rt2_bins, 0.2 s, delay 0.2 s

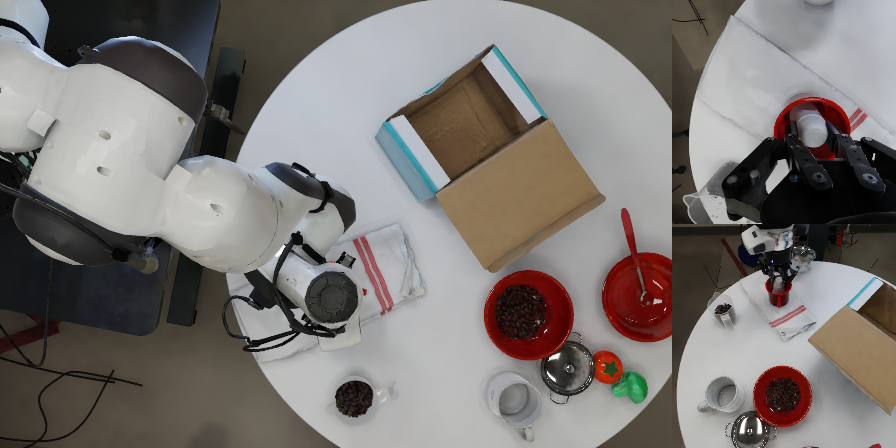R 460 -185 90, -4 -1 -100, 38 93 -2, 37. Camera 467 -125 1403, -1 4 -100, 98 18 0

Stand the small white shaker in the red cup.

0 128 128 128 128 127 129 255
